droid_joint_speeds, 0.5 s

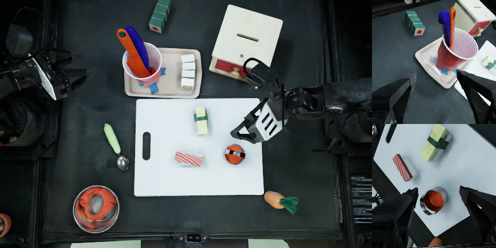R joints -1 -16 50 16 20 38, -22 -122 111, -8 57 -81, 59 -63 -50, 60. L joints 32 -54 81 -29 -1 6, 131 258 135, 47 -76 -44, -69 -63 35, 60. Camera -99 17 713, 14 0 -99, -1 -100 0

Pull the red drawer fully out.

[0.17, 0.32, -0.46, -1.15, 0.76, 1.73, 0.00, 0.00, 0.00, 0.00, 0.00, 0.00, 0.00, 0.00]
